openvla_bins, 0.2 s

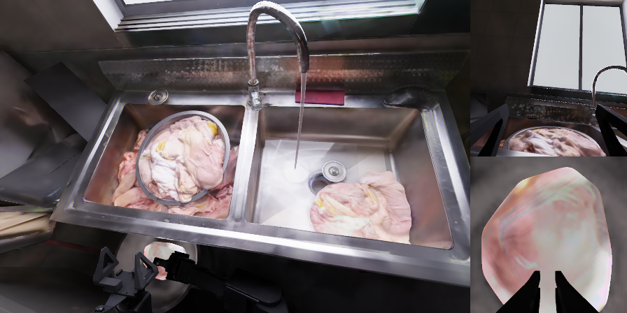R -276 448 944, -60 17 78, 26 -88 39, 14. L -280 242 548, -9 -97 -24, 96 -2 -28, 99. Camera 630, -16 -45 -88

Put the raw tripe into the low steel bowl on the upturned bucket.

129 129 129 128 128 128 0 128 128 128 128 128 128 255
